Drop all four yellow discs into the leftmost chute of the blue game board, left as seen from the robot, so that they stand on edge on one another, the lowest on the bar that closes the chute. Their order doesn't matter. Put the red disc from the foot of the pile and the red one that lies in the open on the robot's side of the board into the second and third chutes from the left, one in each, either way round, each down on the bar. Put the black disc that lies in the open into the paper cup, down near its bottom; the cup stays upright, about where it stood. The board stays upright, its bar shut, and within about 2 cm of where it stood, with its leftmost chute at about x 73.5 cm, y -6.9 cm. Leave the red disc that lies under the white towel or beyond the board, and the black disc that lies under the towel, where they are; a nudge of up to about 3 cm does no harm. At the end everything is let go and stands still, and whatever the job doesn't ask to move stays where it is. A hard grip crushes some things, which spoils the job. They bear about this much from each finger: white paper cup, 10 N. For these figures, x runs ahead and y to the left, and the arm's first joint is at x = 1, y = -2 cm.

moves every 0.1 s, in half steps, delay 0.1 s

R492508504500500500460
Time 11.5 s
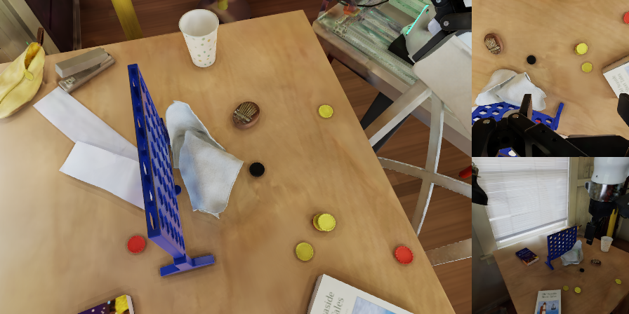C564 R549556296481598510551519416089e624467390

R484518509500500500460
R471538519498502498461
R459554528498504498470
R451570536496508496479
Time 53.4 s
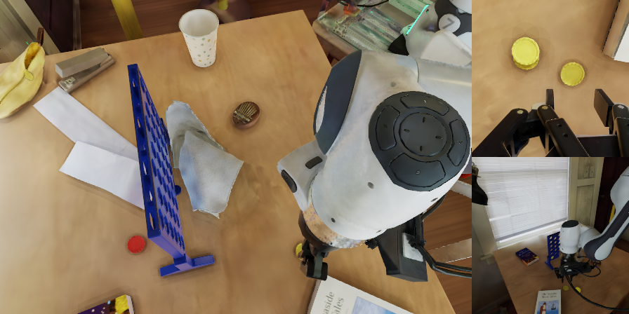C564 R530630278498600498481498402047e564491364

R502520492
R500518492
R500516492
R500516494
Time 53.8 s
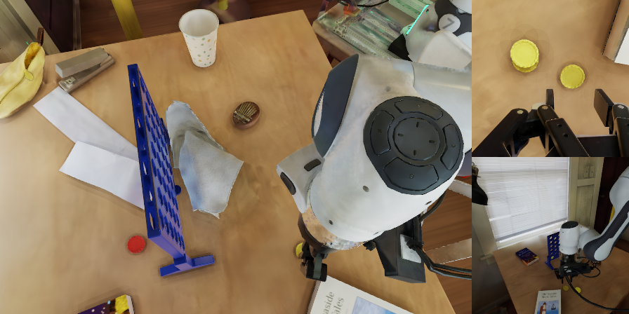C564 R530631277499600498481498402047e564492364

R502514494
R502510496
R502506496
hold
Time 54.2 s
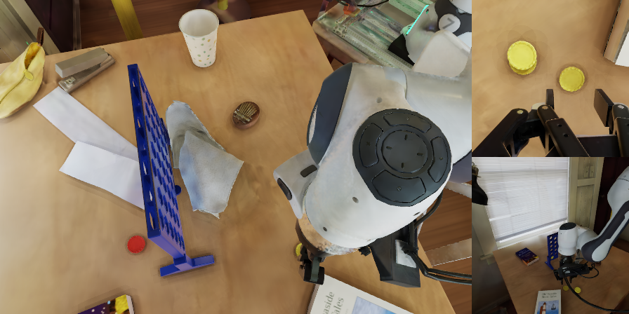C564 R530633277501600500481500402047e562494363

hold
R500496502
R500496504
R500496504
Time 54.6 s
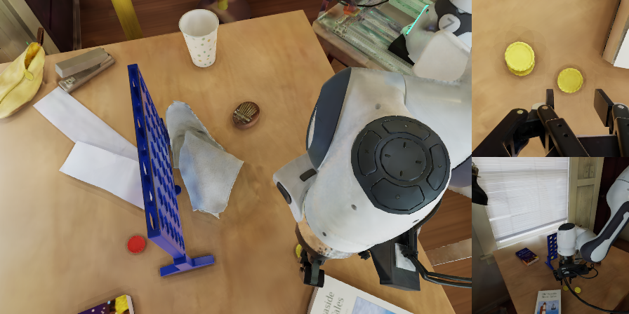C564 R530633276501600500481500402047e562495362

R500496504
R500496504
R500496504
R500496504
R500496504
R500496504
R500498504
R500498504
R502500504
R502500504
R502500504
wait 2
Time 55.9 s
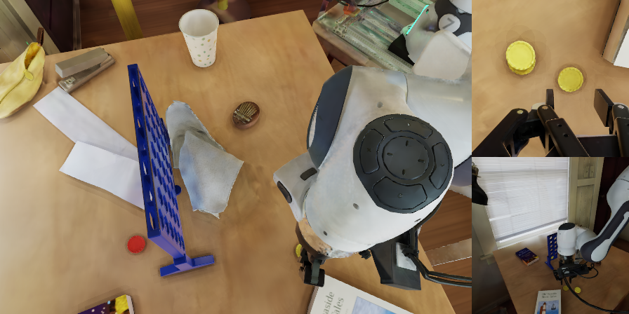C564 R530633276501600500482500402047e562494363

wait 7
R502516496
R502528494
R502530494
R502538490
R501540486
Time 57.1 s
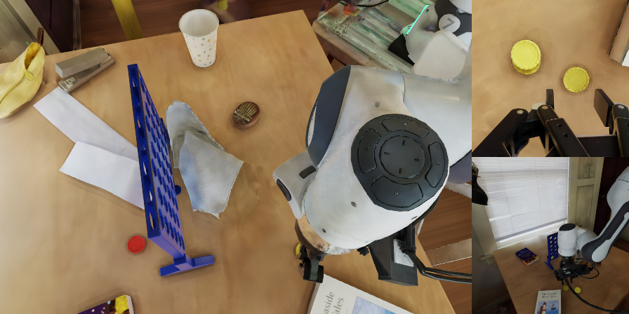C564 R530634278501600501482501402047e562495363

R501540482
R501534480
R499532478
R497530476
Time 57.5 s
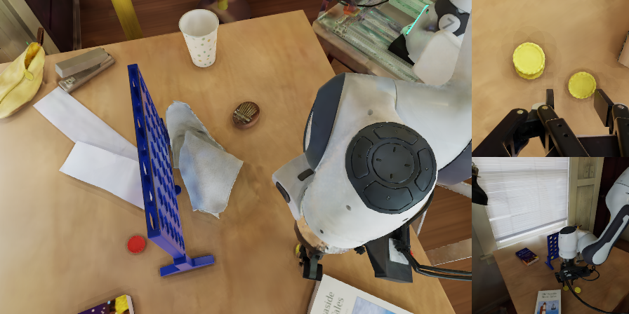C564 R530638279501600502483502401047e561496362

R497528476496504502500
R495528476496504502500
R495528476496504502500
R495524476
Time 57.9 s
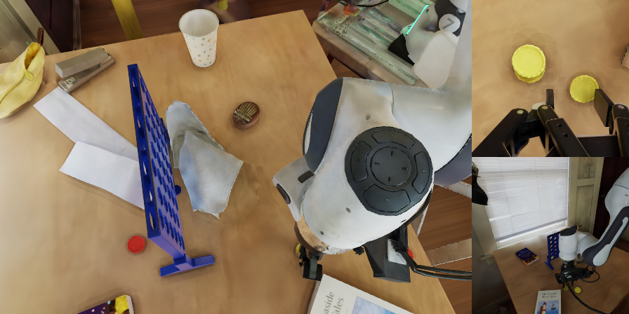C564 R531640279501600502483502401047e560497361

R495520476
R495518476
R495516476
R497514478
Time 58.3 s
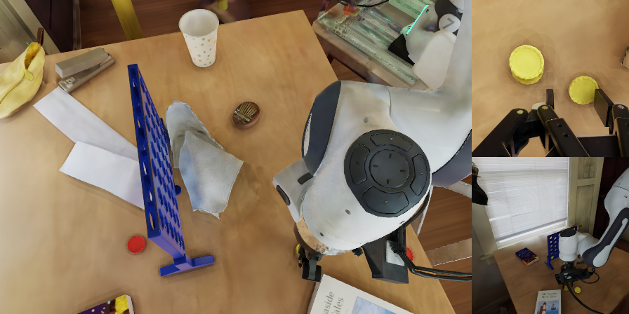C564 R530641278500600501483501402047e559498361

R497512484
R498506492
hold
hold
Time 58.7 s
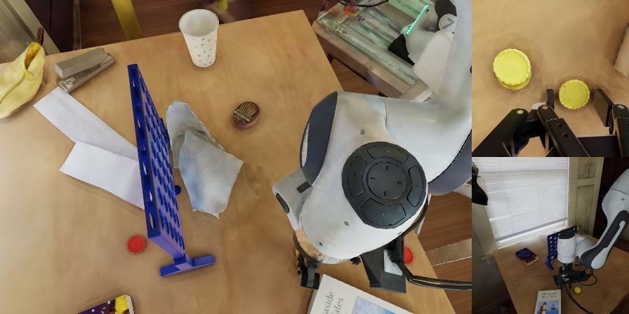C564 R530643276500600500481500402047e558500359

hold
R502498504
R502498504
R502498504
R502498502
R502498502
R502498504
R502498504
R502498504
R502498502
R502498504
R502498502
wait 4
R500498502500500500460
R500498502500500500460
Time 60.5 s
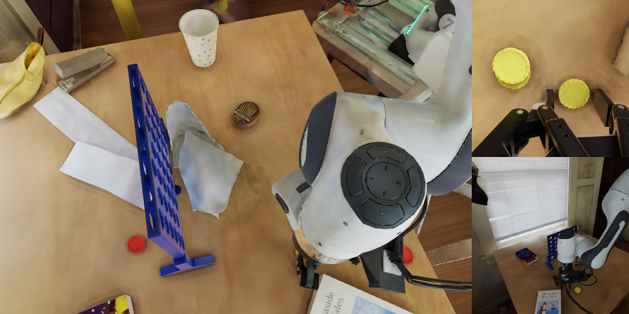C564 R530643276500600500482500402046e558500359

R500498502500500500460
R500500500500500500466
R500502500500500498470
R500502500500500498470
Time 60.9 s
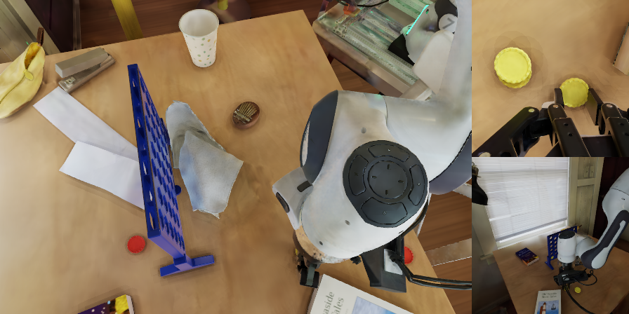C564 R530642276500600500482500402030e559500359

R500488500500500498470
R500474500
R502446500
R502420502
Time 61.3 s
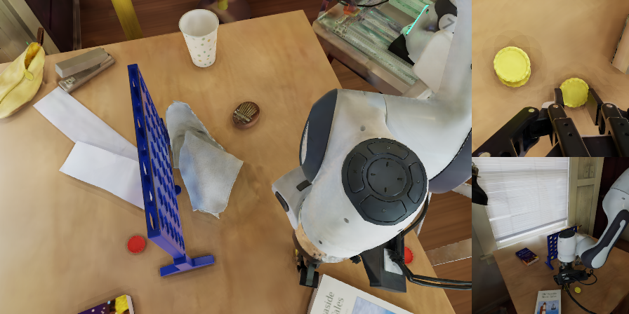C564 R530641275500600499481499402030e559499360

R502384508
R500356512504498502490
R495350518505494516490e597402532
R491354522505488532490e619398524
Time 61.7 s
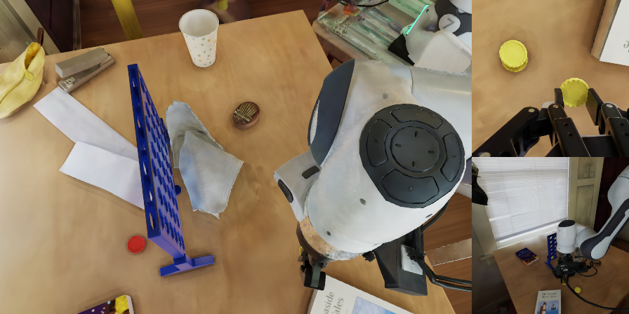C564 R529627274499600498480497402030e563492365

R489372526506486544490
R489384524504484550490
R479394519502486554490
R471400517500486556490
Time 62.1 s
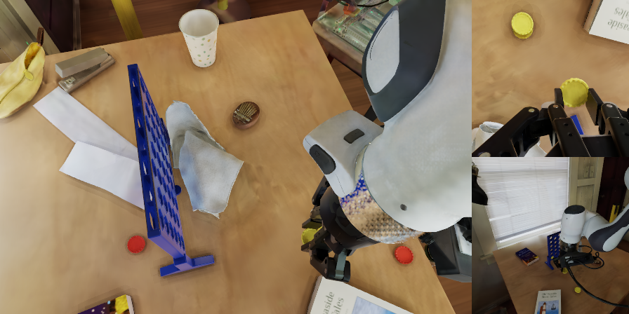C564 R526609276480598498488496401030e578480368

R461404515498486556490
R454406512498486556490
R448410510496486556490
R444414506496488554490
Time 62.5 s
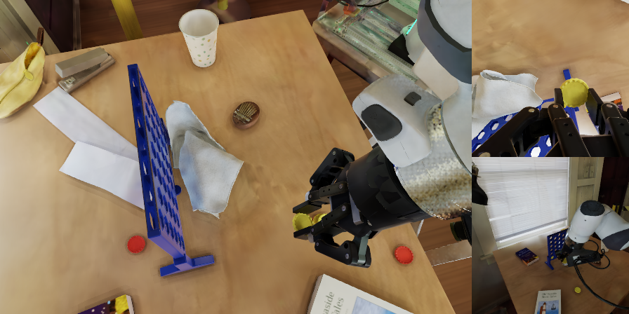C564 R520596278453588496497494400030e589474370

R440418502496486554490
R436422498496486552490
R430430497496486554490
R424434495496488554490
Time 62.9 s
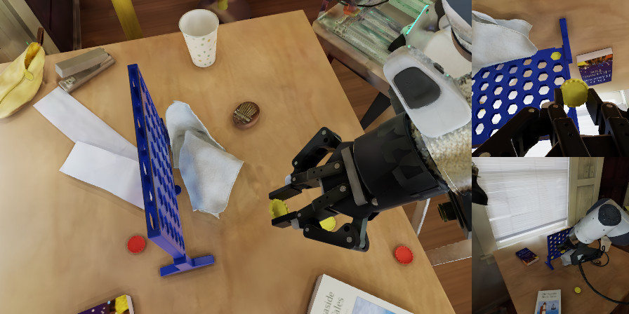C564 R511586279431572490507493401030e595472371

R418440493496488554490
R416444489496488554490
R411454483496488554490
R409464479496488554490
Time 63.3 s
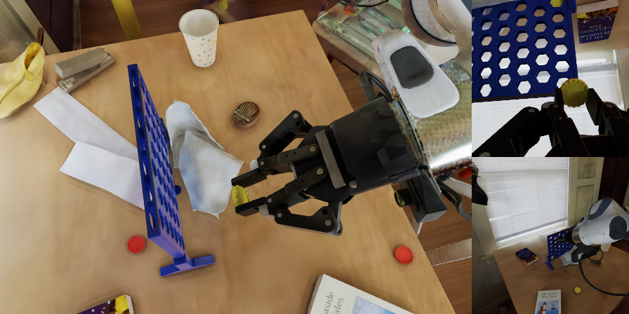C564 R499577280415550483517495402030e594472371

R411478473498490546490
R417488469497492538490
R425492467497494530490
R435492466497496524490
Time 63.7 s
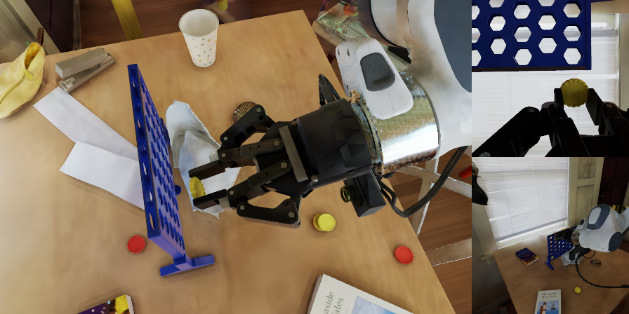C564 R488574281407529478523499403030e589474370

R451494468497496516490
R459498470496498510490
R463498471496500506490
R465500473498500506490
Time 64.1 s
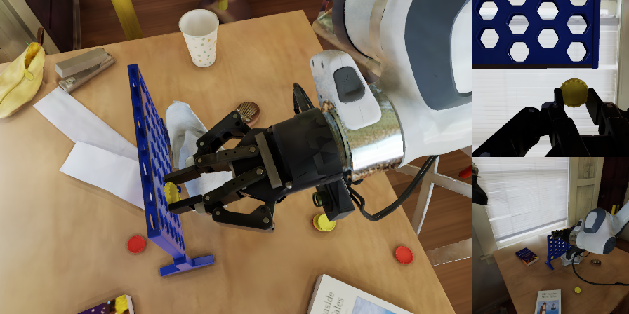C564 R482574279406522476525500403030e584477368

R465500473
R465502475
R465504475
R465504477
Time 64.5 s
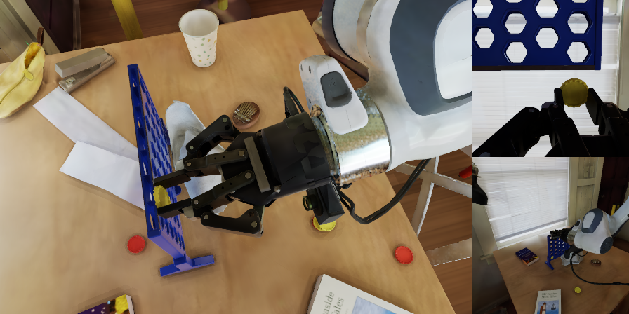C564 R479574278405522476525500403030e582478368

R471502477
R477500479
R481498481
R483496481
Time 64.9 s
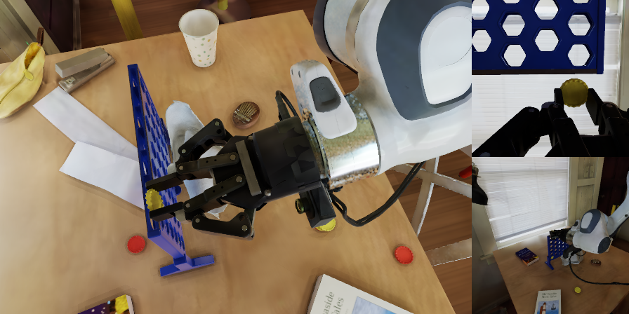C564 R477575278405522476525500403030e580479367

R483496483
R483496483
R485498485
R490500488
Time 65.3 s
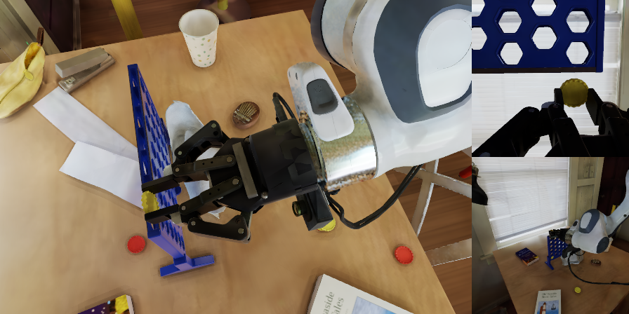C564 R476574277405521476525499403030e579480367

R496502492
hold
hold
R500498502
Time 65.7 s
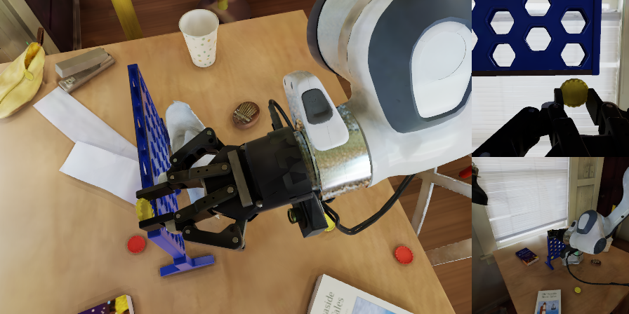C564 R475575275405520476525500403030e578481366

R502496504
R502498504
R502498504
R502498504
R502498504
R502498504
R502498504
R502498504
R502498504
R502498504
R502498504
R502498504
R502498504
hold
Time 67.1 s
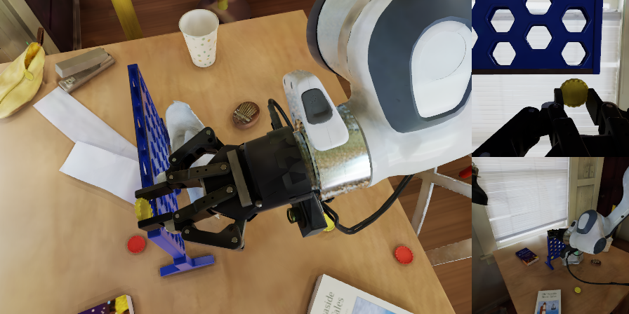C564 R475575275405520476525500403030e578481366

hold
hold
hold
hold
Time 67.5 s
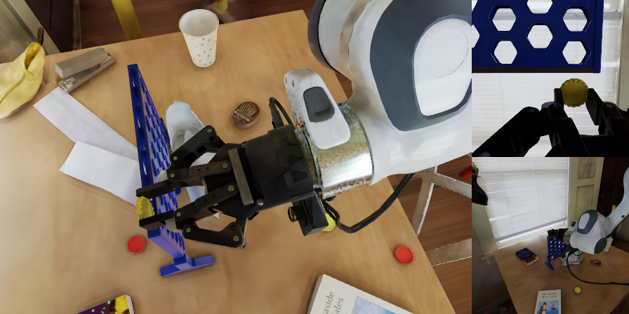C564 R475574276405520476525501403030e578480366

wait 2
R498504498
R496508498
R496510498
R496514498
R496514496
R496514496
R496514494
R494514492
R494514492
R492514492
R494514492
R494514492
R498516492
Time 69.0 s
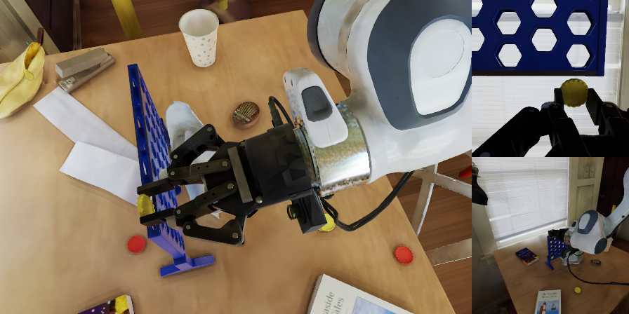C564 R475575276405520476525501403030e578481366

R500516492e480512503
R500514492e480510503
R498510492
R500510492
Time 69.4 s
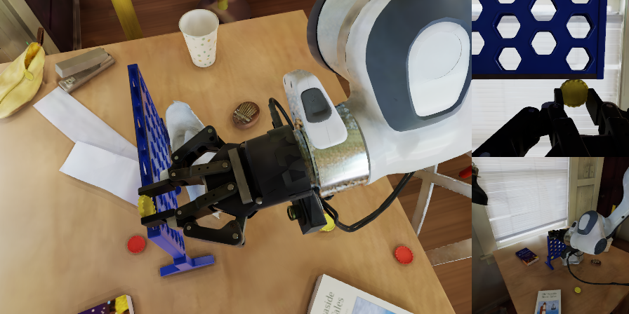C564 R475576276405520476524500403030e577481366

R500510492
R500510494
R498506494
R498500496
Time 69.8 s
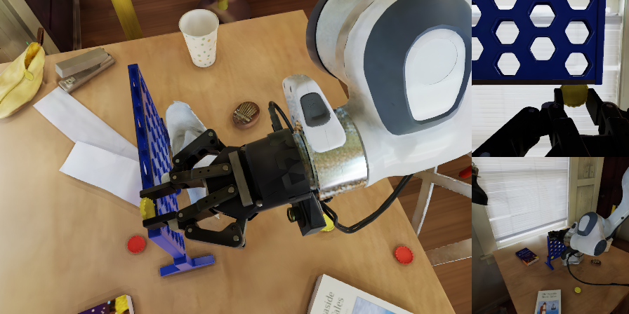C564 R475578276405520476525500403030e576482366

R498496496
R498494496
R498494496
R498494498
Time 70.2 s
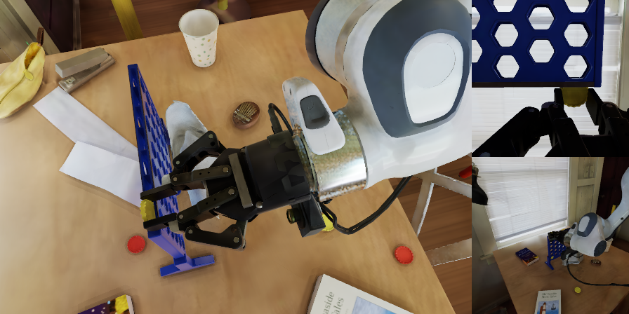C564 R475578276405520476525500403030e576482366

R498496498
hold
hold
hold
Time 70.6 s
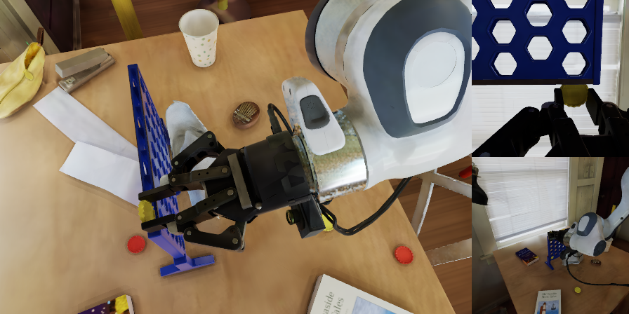C564 R475577275405520476525500403030e576482366

hold
R500502502500500500517
R500500502500500500517
R500500502500500500517
R500500502500500500510
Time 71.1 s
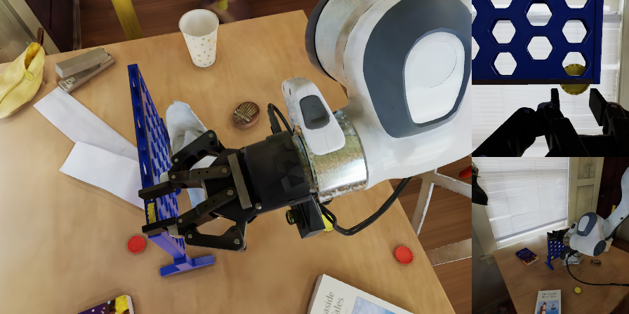C564 R475577275405520476525500403042e576482366

R512498504
R526494507
R553490514500500498500
R579486521500500496500
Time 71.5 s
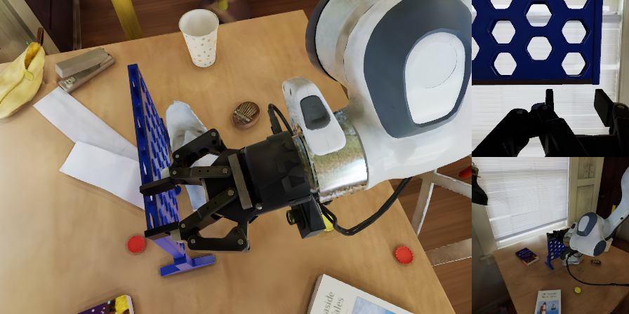C564 R475577275405520475525500403047e576482366

R599488530503502484500
R611488538505502474500
R599488536507502472500
R598494538511502468500
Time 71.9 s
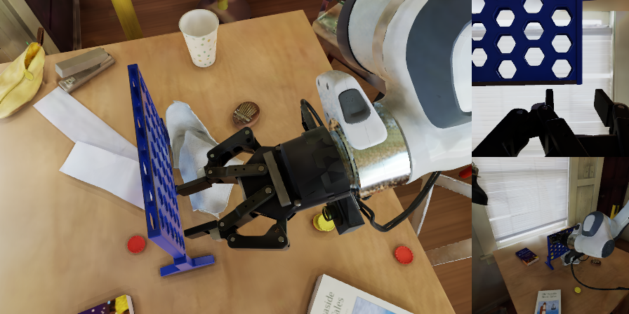C564 R487578276407529475525499403047e582478368

R598506540513502462500
R577508535511502470500
R577514533511500466500
R581526535513500462500
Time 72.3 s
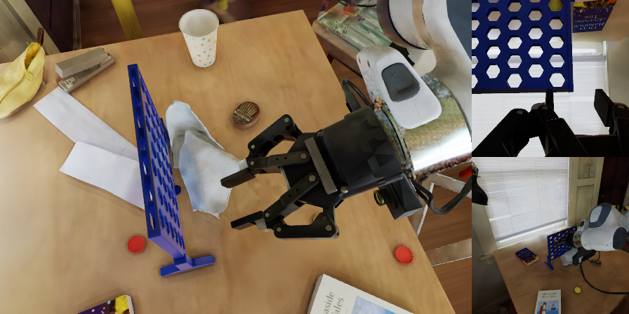C564 R499580279414545477525499403047e592473371

R565522530511502468500
R569526529511502466500
R575536529511500462500
R563530526509500468500
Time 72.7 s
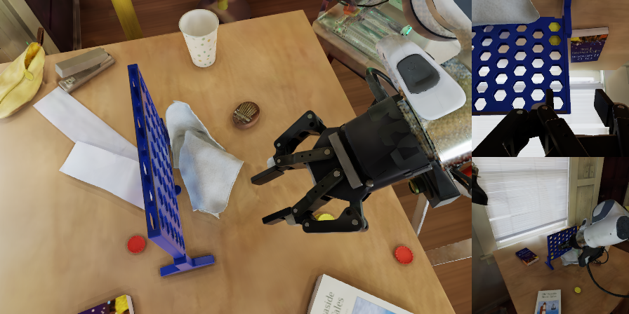C564 R508584281424561480525500403047e596471373

R565536526509500466500
R569542525511500462500
R557534524509500468500
R559542524511500466500
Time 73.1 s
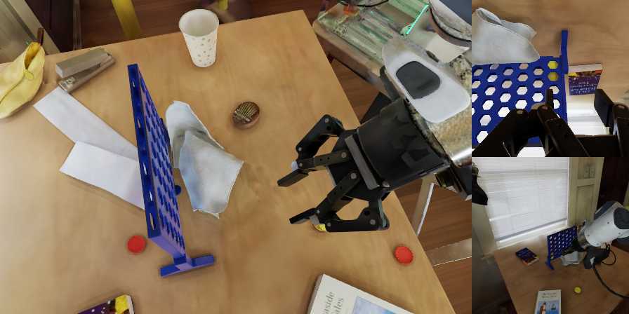C564 R517591283437576483525499403047e597471373

R563550524511500462500
R553542520509500468500
R555552518509500466500
R557564516508500460500
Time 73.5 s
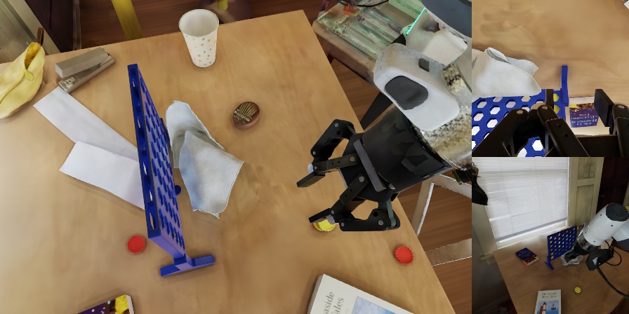C564 R525597285450586488524500403047e597471373

R548556512507500466500
R548566510509500462500
R548574510508500458500
R538562511509500466500
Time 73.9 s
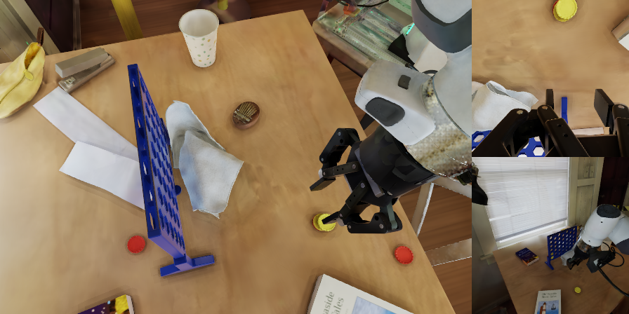C564 R532605286466594491525500403047e594472372

R536570509511500462500
R536574507512500458500
R528562501511500464500
R524562497507500470500
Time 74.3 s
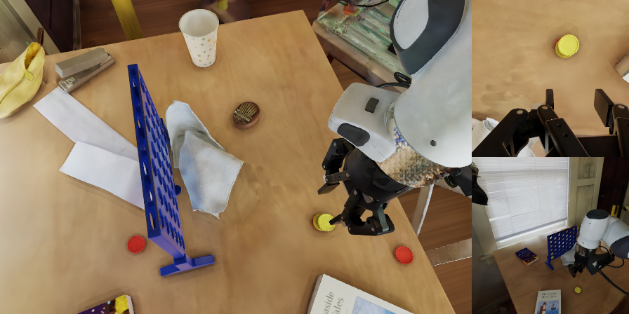C564 R537615288483599496525500403047e586475371

R518560495505502476500
R518558497505502480500
R516550497505502482500
R510542500505500486500
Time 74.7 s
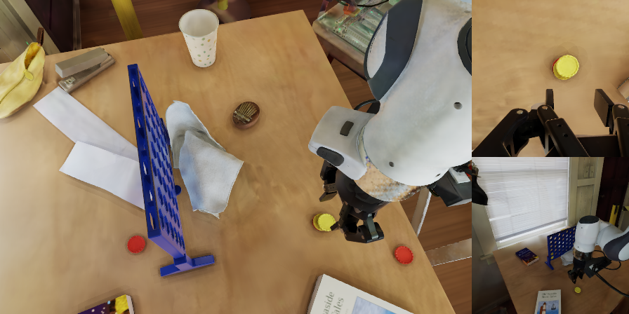C564 R540623288494600497525499403047e577480370

R504530502506500490500
R500526504506500492500
R498524504506502496500
R498522504
